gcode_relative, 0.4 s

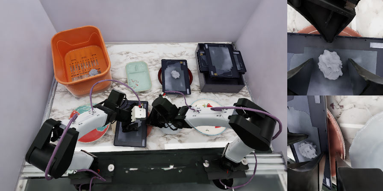R 206 35 28, 39 48 -78, -9 -83 -56, 19. L 200 91 43, -2 -79 -61, -100 3 0, 65. Camera -102 76 851, 49 -2 -87, -4 -100 0

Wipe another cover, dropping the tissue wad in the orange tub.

T1 G91 G1 X0.7 Y-0.1 Z0.0 A0.0 B0.0 C0.0 S0.0
T2 G91 G1 X0.1 Y-0.3 Z0.4 A-0.1 B-0.2 C0.0 S27.0
